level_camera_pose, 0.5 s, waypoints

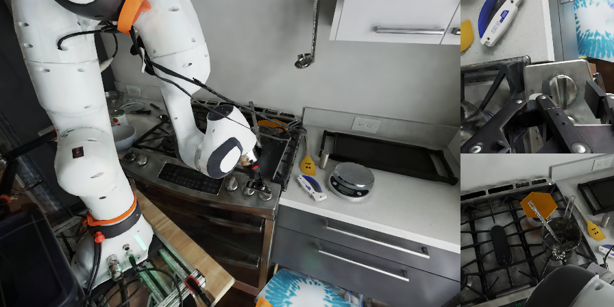R 116 540 567, 43 88 21, -44 40 -80, 42. Camera 656, -1 59 81, 100 2 0
R529635392543588521456540420042

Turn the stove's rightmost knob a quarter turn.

R530635392543588521456541420042
